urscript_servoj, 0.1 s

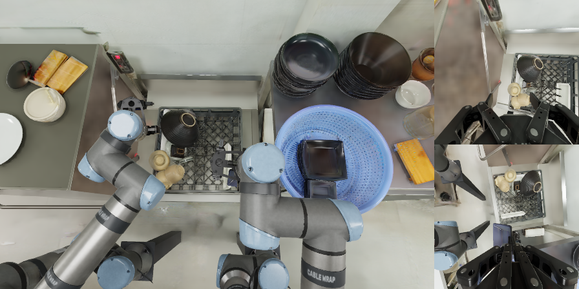R joints 88 -112 96 -80 -88 -84, 351 -157 565, 11 4 -99, 98 -14 11, 4. L joints 56 -97 100 -98 -70 -41, 510 218 478, 27 23 -94, 15 -97 -20, 88. Camera 229 -89 1268, 29 1 -96, 2 -100 -1
servoj([1.5357, -1.9562, 1.6714, -1.3982, -1.5288, -1.4693]) # right
rq_move(243) # right
servoj([0.9772, -1.6952, 1.7410, -1.7103, -1.2219, -0.7071]) # left
rq_move(0) # left

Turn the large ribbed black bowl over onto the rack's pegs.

servoj([1.2555, -1.8417, 1.3804, -0.9359, -1.5405, -1.7723]) # right
rq_move(255) # right
servoj([0.9403, -1.3676, 1.5000, -1.6089, -1.2062, -0.8396]) # left
